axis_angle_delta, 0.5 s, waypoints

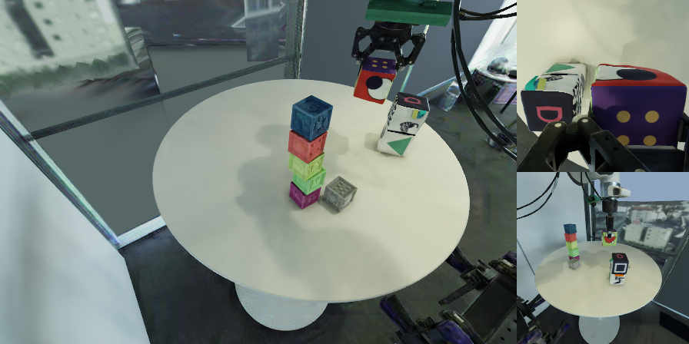R 648 -125 234, 2 -3 -100, 81 59 0, 72. Camera 294 433 518, 59 -35 -72, -53 -85 -2

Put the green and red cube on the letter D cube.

position: -6.1 -10.3 0.8; rotation: 0.51 0.32 -0.80 3.1; gripper: 3.2
